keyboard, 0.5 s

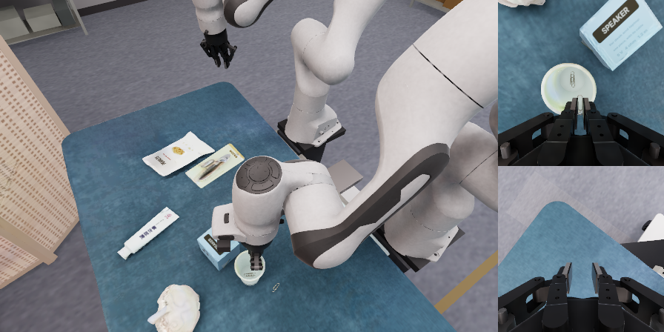R -98 582 933, 9 97 21, 93 -1 -37, 26. L 15 672 253, 0 100 0, -2 0 100, 7. Camera 795, 0 79 61, 100 0 0

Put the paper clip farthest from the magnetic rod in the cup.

L> a11 s11 e6 x6
